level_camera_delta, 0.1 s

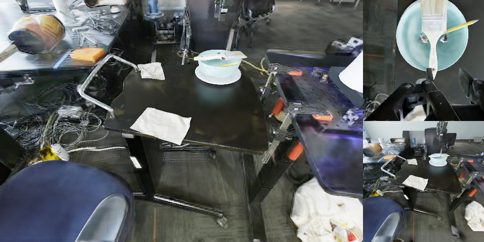R 128 162 667, 0 100 -1, 18 -1 -98, 40. Camera 386, -1 70 71, 100 1 0

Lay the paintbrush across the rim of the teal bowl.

R498500504500500499501
